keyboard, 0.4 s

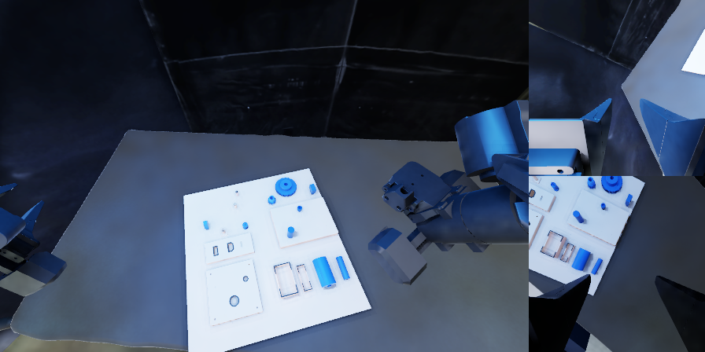R 208 367 145, -15 94 31, 80 -7 60, 78. L -345 257 149, -9 39 92, 48 82 -30, 33. Camera 561, -3 82 57, 100 4 0

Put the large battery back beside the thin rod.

R> d20 r13 s1 i2 e13 j4 x1 L> z2
